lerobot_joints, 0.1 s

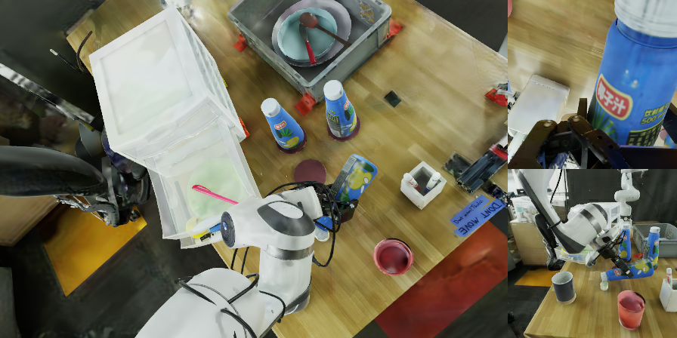R joints 9 39 -13 -111 -79 156 100, 666 -91 69, 37 -51 -77, 54 80 -27, 67. Camera 467 -203 979, 26 35 -90, 11 -94 -33
{"j1.pos": 8.7, "j2.pos": 38.9, "j3.pos": -12.8, "j4.pos": -110.9, "j5.pos": -78.9, "j6.pos": 156.3, "j7.pos": 99.9, "grip.pos": 81}

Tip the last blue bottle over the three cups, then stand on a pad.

{"j1.pos": -3.9, "j2.pos": 36.2, "j3.pos": -1.6, "j4.pos": -111.3, "j5.pos": -54.2, "j6.pos": 155.8, "j7.pos": 74.8, "grip.pos": 33}
